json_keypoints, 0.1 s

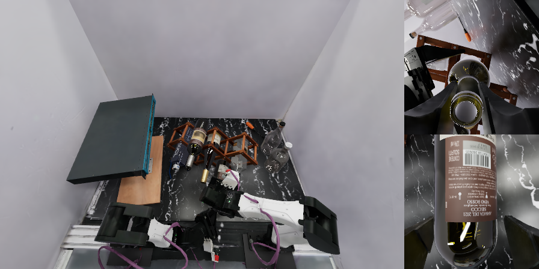R 202 -72 90, 77 -8 -64, -26 -94 -20, 85. L 109 -46 79, 55 -76 -36, 12 49 -86, 27. Camera -83 27 875, 63 -1 -78, 2 -100 3
{"right": {"points": [110.0, -63.0, 166.9, 215.7, -22.3, 101.0, 188.3, -121.9, 79.8]}, "left": {"points": [43.3, 45.2, 121.6, 111.7, -34.3, 58.8, 106.0, -57.3, 99.1]}}

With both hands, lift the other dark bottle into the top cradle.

{"right": {"points": [114.6, -55.9, 155.1, 216.5, -26.4, 87.1, 197.9, -100.1, 71.4]}, "left": {"points": [42.7, 44.2, 122.5, 109.3, -39.5, 65.6, 105.2, -55.8, 94.3]}}
